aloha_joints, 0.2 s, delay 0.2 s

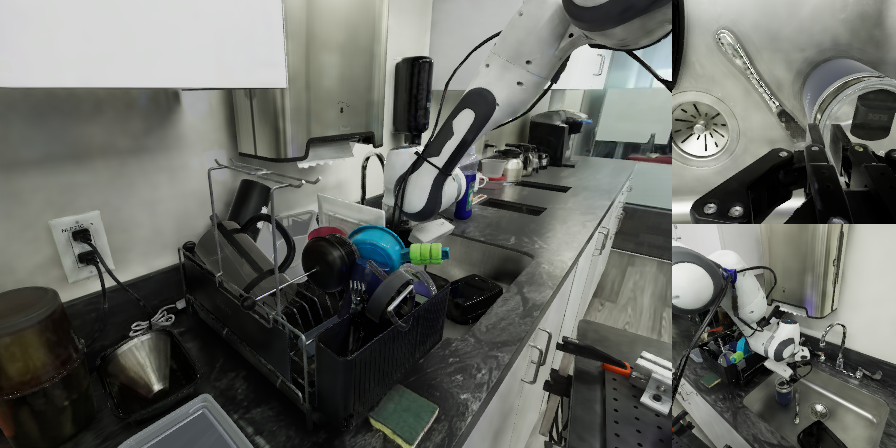R joints -26 39 10 -115 -14 152 3, 576 -150 -6, 0 1 -100, 18 98 1, 9. Camera 245 566 448, 55 -76 -35, -81 -58 -1
[-0.457, 0.681, 0.180, -2.004, -0.250, 2.661, 0.058, 0.10]

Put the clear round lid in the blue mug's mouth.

[-0.451, 0.694, 0.176, -1.995, -0.251, 2.665, 0.062, 0.00]
